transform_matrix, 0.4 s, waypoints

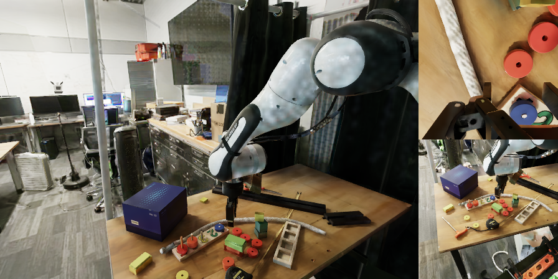R 601 -76 49, -1 1 -100, -54 84 2, 55. Camera 136 456 551, 71 -65 -26, -68 -73 -3
matrix: -0.841 -0.541 -0.012 0.601 -0.541 0.841 0.013 -0.076 0.003 0.017 -1.000 0.049; gripper: 0.055

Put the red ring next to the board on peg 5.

matrix: -0.969 -0.247 -0.002 0.583 -0.247 0.969 -0.002 -0.080 0.002 -0.001 -1.000 0.019; gripper: 0.054
